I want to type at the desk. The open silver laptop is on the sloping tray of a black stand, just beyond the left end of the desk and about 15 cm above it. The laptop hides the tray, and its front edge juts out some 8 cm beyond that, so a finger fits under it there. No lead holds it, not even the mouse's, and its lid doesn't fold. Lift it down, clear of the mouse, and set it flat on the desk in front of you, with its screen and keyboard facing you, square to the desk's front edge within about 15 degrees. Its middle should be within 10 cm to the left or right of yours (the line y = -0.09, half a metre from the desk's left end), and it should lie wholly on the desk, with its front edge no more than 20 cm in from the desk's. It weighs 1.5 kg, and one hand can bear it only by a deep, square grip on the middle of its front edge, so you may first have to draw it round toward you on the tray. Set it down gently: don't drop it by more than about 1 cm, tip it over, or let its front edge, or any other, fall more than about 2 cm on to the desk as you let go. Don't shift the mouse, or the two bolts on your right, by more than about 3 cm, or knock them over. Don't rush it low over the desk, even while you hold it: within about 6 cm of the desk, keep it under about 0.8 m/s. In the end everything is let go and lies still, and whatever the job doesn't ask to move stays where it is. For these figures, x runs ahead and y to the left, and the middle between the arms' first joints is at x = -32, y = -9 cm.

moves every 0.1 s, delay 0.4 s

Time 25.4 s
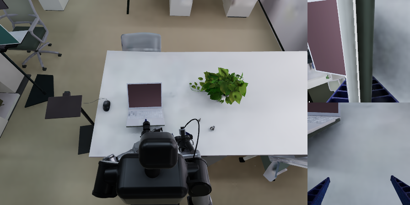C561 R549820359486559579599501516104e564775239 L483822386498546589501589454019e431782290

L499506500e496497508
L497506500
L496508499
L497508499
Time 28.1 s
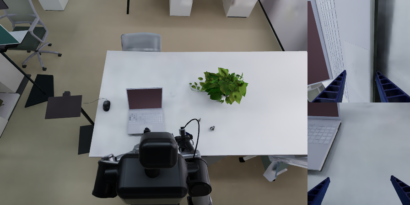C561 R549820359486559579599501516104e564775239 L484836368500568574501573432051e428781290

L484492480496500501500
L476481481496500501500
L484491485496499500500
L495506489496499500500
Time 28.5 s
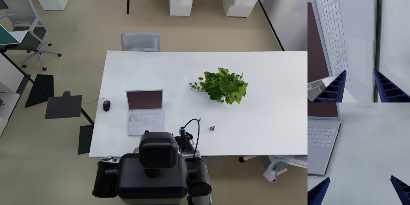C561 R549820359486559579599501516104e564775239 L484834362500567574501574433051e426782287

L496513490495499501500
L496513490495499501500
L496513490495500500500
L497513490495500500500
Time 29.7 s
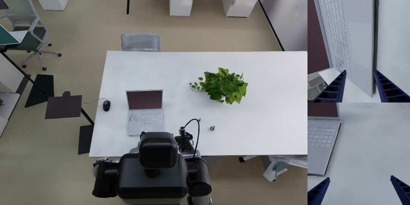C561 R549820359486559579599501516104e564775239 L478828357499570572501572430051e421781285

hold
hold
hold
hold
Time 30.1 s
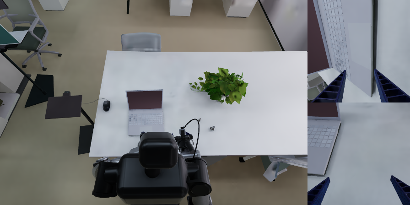C561 R549820359486559579599501516104e564775239 L478829357499570572501572430051e420781285

hold
hold
hold
hold
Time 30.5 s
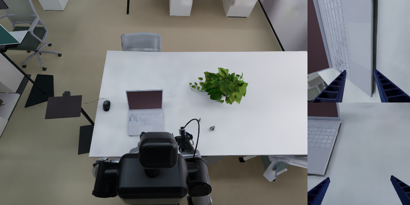C561 R549820359486559579599501516104e564775239 L478828357499570572501572430051e420781285

hold
hold
hold
hold
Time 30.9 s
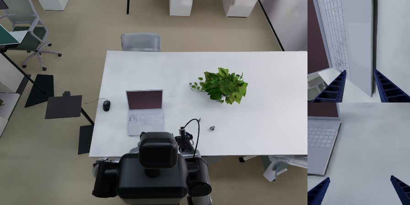C561 R549820359486559579599501516104e564775239 L478828357499570572501572430051e420781285

done
